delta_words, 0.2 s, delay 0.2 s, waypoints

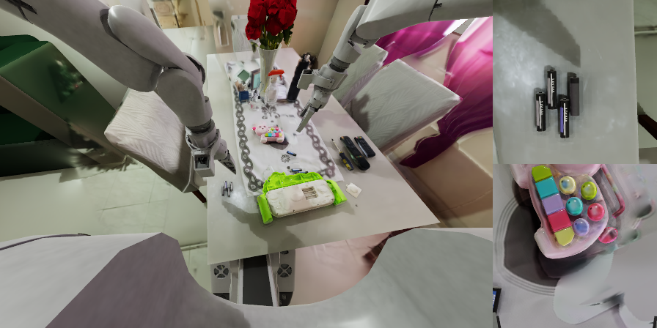R 253 455 512, -16 99 5, 34 1 94, 101. L -114 466 248, -1 100 0, -100 -1 -10, 118. Base. Head 0 58. Camera 588, -1 85 52, 100 1 0

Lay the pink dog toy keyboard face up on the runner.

R left 68 up 5 away 17 ccw 15 tipleft 1 open 1 L right 0 ccw 1 open 2 B500500500
